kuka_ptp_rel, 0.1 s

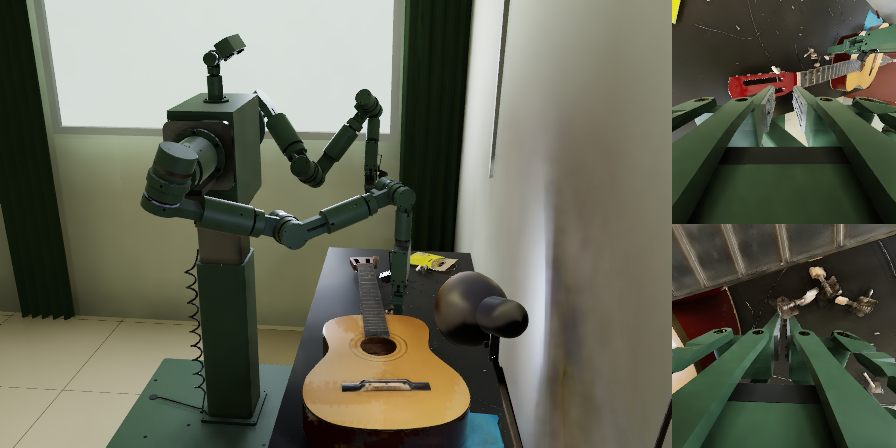R joints 157 -118 75 33 4 -104 38, 521 -183 43, -2 0 -100, 10 99 0, 5. L joints -133 -124 81 -108 -4 142 -18, 419 193 222, 0 -57 -82, 0 -82 57, 23. Camera 522 -1773 891, -10 93 -34, 99 11 0

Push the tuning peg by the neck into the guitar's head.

R: PTP_REL {A1 0.53, A2 -0.52, A3 1.10, A4 0.41, A5 -1.29, A6 -0.85, A7 9.15}
R: GRIP(0.0)
L: GRIP(24.8)
